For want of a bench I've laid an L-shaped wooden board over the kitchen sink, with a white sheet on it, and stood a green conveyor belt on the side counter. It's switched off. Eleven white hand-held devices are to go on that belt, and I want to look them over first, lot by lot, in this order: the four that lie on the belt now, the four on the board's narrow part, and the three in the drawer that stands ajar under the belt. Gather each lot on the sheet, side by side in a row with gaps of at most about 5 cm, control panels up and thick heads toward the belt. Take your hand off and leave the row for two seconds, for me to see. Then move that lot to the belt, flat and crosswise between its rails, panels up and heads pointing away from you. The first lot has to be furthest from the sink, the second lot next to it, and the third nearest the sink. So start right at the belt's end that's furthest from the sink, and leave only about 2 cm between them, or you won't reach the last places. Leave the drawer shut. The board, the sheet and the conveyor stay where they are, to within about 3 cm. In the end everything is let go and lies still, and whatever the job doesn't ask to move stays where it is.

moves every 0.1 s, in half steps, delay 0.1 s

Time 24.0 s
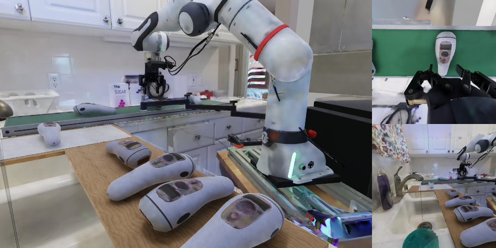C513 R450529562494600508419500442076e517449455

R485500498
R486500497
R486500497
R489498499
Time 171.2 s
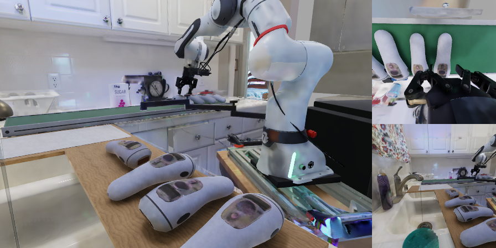C513 R497528596480596518420494441076e549442474

R506490489
R505504491
R504504493
R504498497
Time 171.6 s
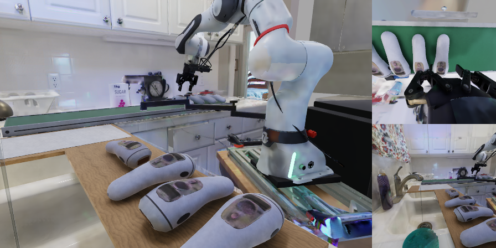C513 R497528594480596517420494441076e550440472

R503494499
R503492499
R503492499
R503494499
R503496499
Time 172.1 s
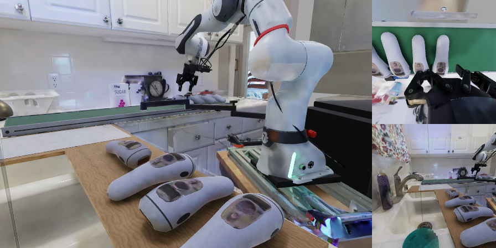C513 R497527594480596517420494441076e550440472

hold
hold
hold
hold
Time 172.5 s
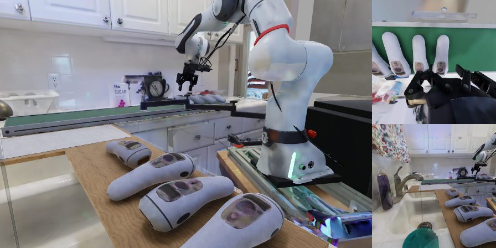C513 R497527594480597517420494440076e549439472

R492502493e495498497
R465502476498496499500e487496491
R426504448496490498500e474490481
R379504408493482496500e460484469
R341506367492474493500e446476452
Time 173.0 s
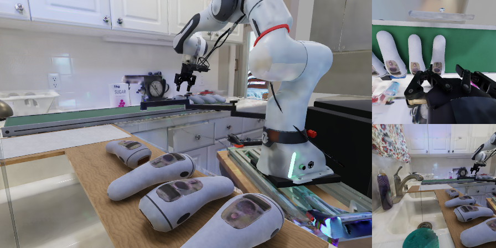C513 R492528590480597515422494438076e547439470

R311506325490468492500e439470437
R295508284490464490500e433464422
R358504335493474492500e456470439
R362506307492470489500e456468430
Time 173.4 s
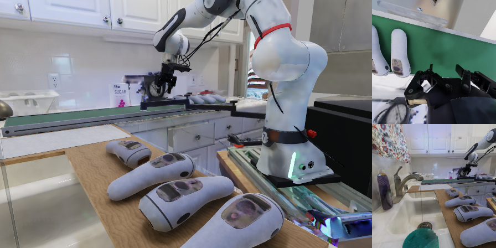C513 R463529565482598507434493425076e538436463

R363508272491464488500e459464418
R403506323491474491500e471472436
R388506272493466487500e469468419
R391506225493460484500e472464402
